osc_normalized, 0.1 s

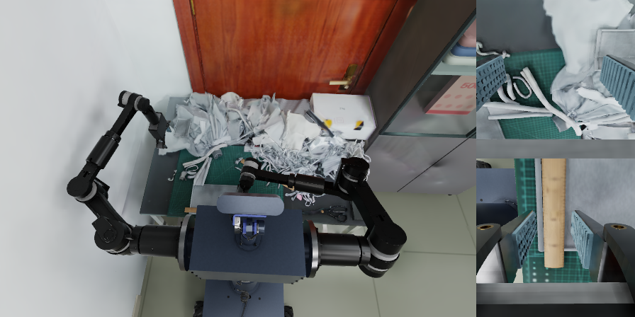R 264 56 48, -1 13 -99, 100 0 -1, 35. L 568 425 198, 17 0 -98, 98 -9 17, 82. Camera -172 14 1360, 48 3 -87, 5 -100 -1

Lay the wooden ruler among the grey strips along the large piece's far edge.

[0.077, -0.117, 0.043, -0.004, -0.006, -0.060, 0.14, 0.000, 0.000, 0.000, 0.000, 0.000, 0.000, -1.00]
